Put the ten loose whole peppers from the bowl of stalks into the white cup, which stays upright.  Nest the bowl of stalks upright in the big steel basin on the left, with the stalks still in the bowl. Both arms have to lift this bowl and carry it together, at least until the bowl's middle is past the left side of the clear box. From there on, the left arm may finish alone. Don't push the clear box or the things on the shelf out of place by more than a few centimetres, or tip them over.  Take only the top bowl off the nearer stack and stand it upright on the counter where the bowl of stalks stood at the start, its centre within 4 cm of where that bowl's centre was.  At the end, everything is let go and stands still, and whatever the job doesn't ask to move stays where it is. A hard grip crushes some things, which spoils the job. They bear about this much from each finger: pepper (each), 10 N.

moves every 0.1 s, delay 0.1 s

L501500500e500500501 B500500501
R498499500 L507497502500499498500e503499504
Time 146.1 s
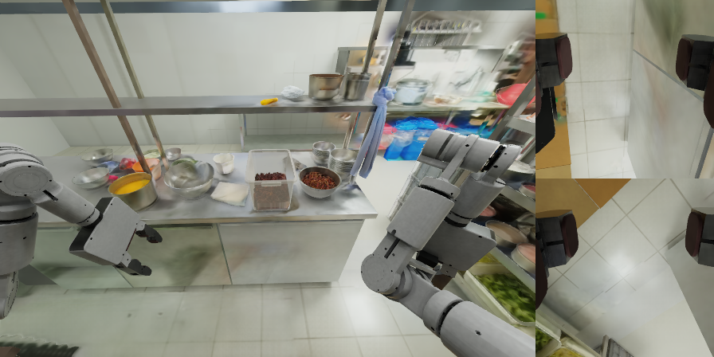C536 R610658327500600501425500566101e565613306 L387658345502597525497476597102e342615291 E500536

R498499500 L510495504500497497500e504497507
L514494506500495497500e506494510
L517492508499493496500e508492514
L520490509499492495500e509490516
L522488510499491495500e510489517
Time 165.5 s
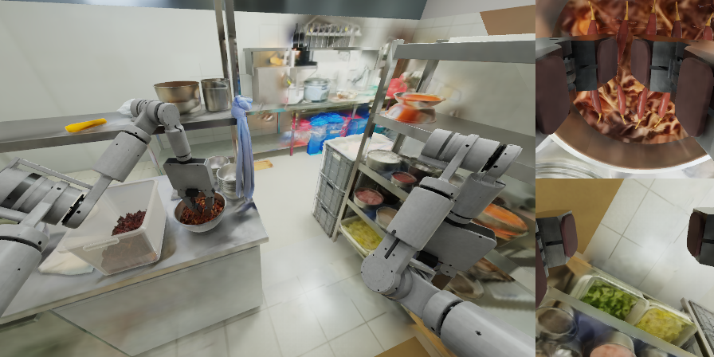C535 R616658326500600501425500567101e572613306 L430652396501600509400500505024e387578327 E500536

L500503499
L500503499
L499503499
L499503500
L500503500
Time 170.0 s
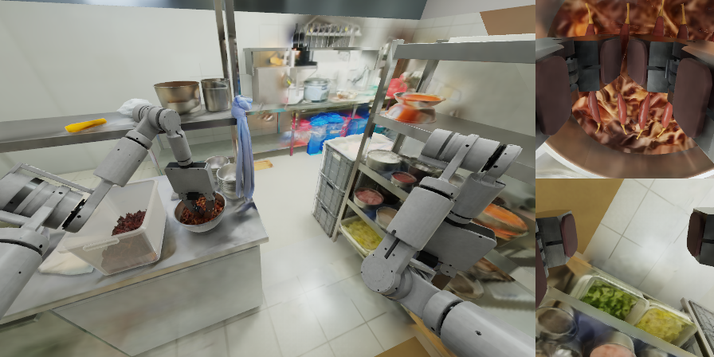C535 R616658326500600501425500567101e572613306 L430656396501600509400501505022e386581327 E500536

hold
hold
hold
hold
hold
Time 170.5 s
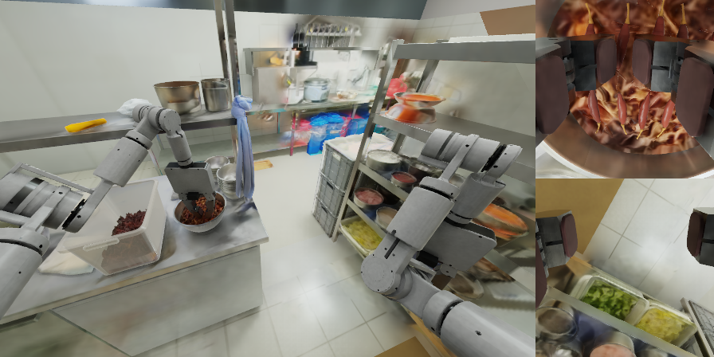C535 R616658326500600501425500567101e572613306 L430656396501600509400501505023e386581327 E500536

hold
hold
hold
hold
hold
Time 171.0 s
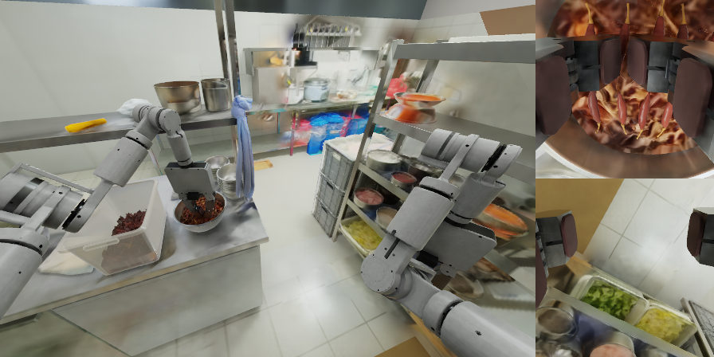C535 R616658326500600501425500567101e572613306 L430656396501600509400501505023e386581327 E500536

hold
hold
hold
hold
hold
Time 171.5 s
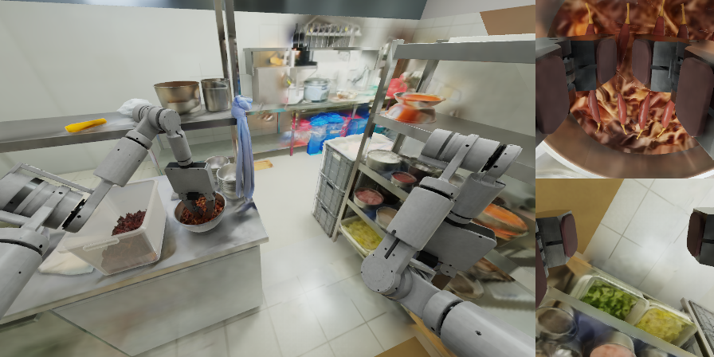C535 R616658326500600501425500567101e572613306 L430656396501600509400501505023e386581327 E500536

L500502500
L500503500
L500502500
hold
hold
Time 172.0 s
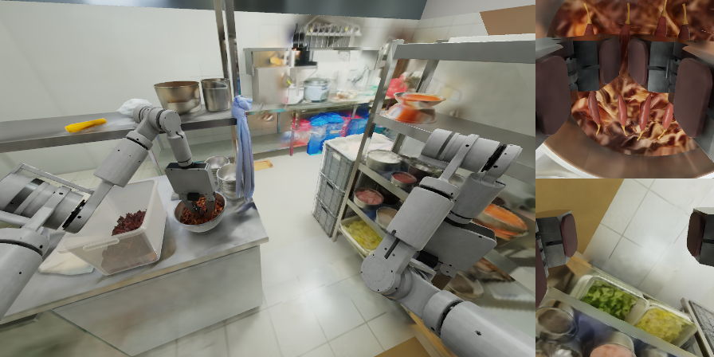C535 R616658326500600501425500567101e572613306 L430657396501600509400501505023e386581327 E500536

hold
hold
hold
hold
hold
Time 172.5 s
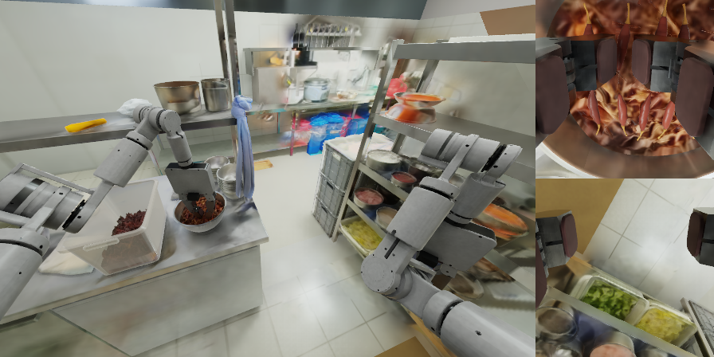C535 R616658326500600501425500567101e572613306 L430657396501600509400501505023e386581327 E500536

hold
hold
hold
hold
hold
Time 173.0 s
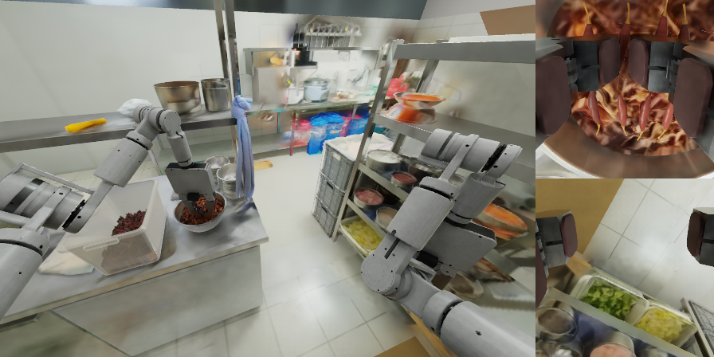C535 R616658326500600501425500567101e572613306 L430657396501600509400501505023e386581327 E500536

hold
hold
hold
hold
hold
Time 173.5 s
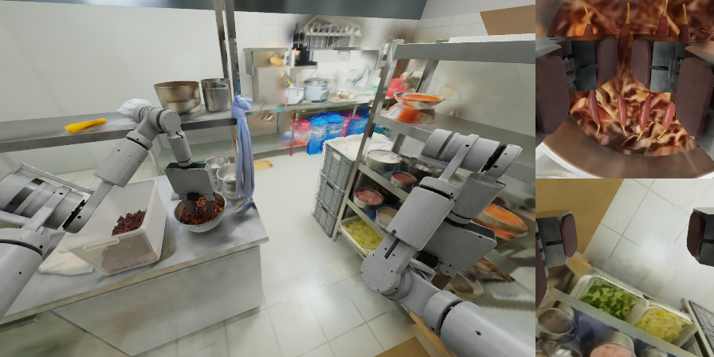C535 R616658326500600501425500567101e572613306 L430657396501600509400501505022e386581327 E500536

hold
hold
hold
hold
hold
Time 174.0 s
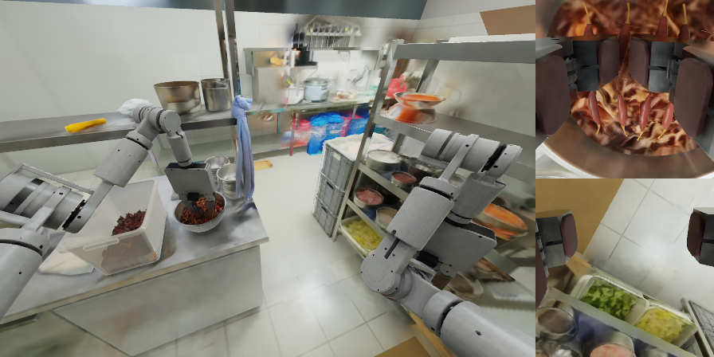C535 R616658326500600501425500567101e572613306 L430657396501600509400501505024e386581327 E500536

hold
hold
hold
hold
hold
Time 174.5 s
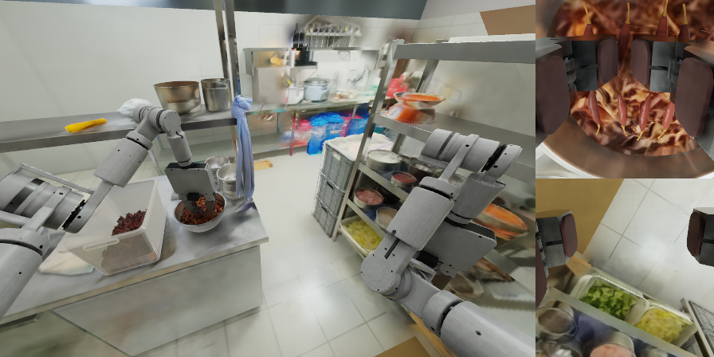C535 R616658326500600501425500567101e572613306 L430657396501600509400501505022e386581327 E500536

hold
hold
hold
hold
hold
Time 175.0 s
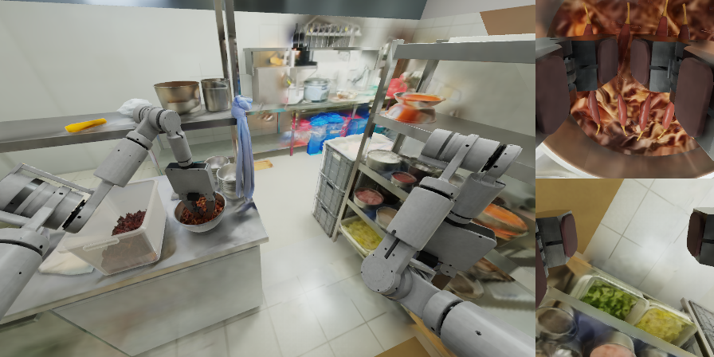C535 R616658326500600501425500567101e572613306 L430657396501600509400501505024e386581327 E500536

hold
hold
hold
hold
L500501500
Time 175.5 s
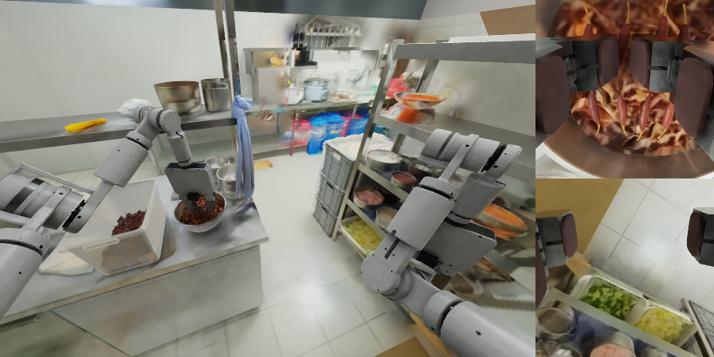C535 R616658326500600501425500567101e572613306 L430657396501600509400501505022e386581327 E500536

L500502500
L500503499
L500503500
hold
hold
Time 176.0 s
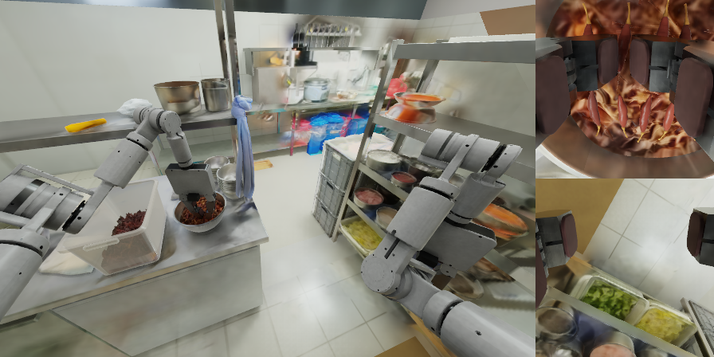C535 R616658326500600501425500567101e572613306 L431657396501600509400501505023e386582327 E500536

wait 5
L500501499
L500502500
L500503500
L500502500
hold
hold
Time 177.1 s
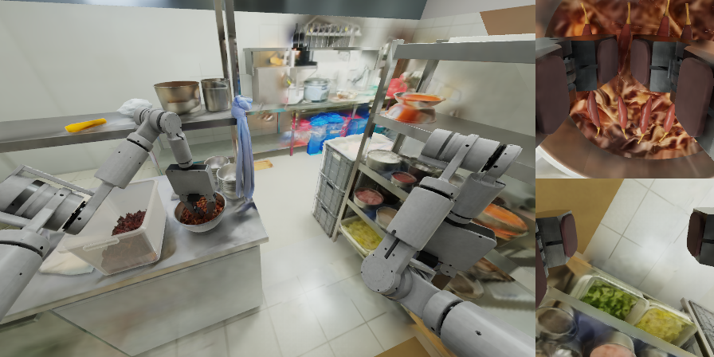C535 R616658326500600501425500567101e572613306 L431658396501600509400501505023e386582327 E500536

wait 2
L500499500
L500497500
L500499500
L500502500
L500504500500500500491
L500504500500500500491
L500504500500500500506
L500504500
L500502500
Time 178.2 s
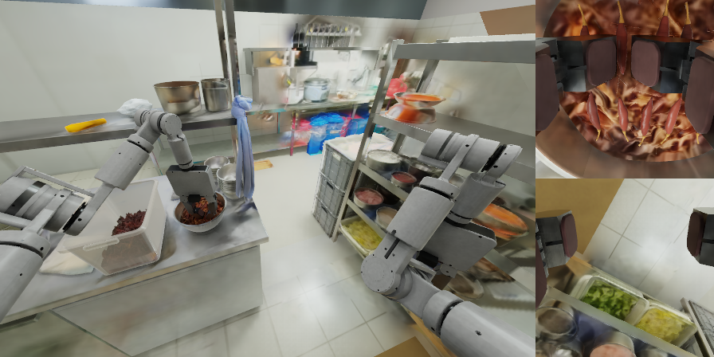C535 R616658326500600501425500567101e572613306 L431659396502600509400501506013e385583326 E500536

hold
L500499500
L500498500
L500496500
L500495500
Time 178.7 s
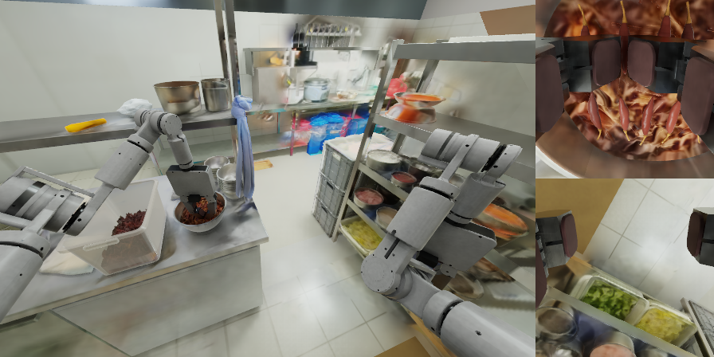C535 R616658326500600501425500567101e572613306 L431659396502600510400501506013e385583326 E500536

L500491500
L500488500
L500488505
L500489509
L501489509
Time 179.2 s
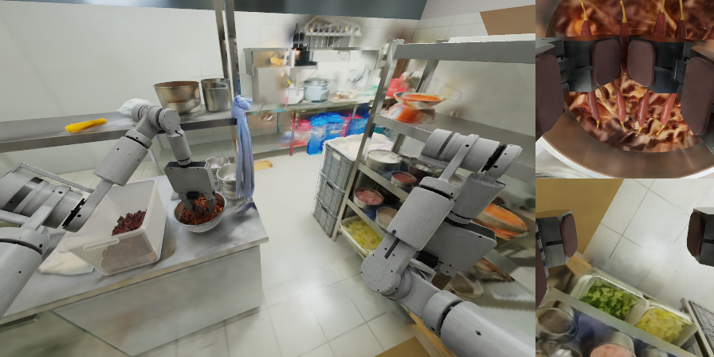C535 R616658326500600501425500567101e572613306 L430655396501600509400501505013e386580327 E500536

L501490508
L501494505
L500497502
hold
hold
